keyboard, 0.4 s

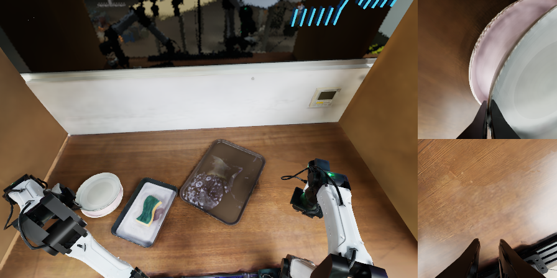R 326 738 284, 5 100 6, 85 -1 -52, 19. L -539 810 328, 23 95 21, 61 -30 73, 4. Camera 889, -1 76 65, 100 1 0

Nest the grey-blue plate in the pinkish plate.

L> x4
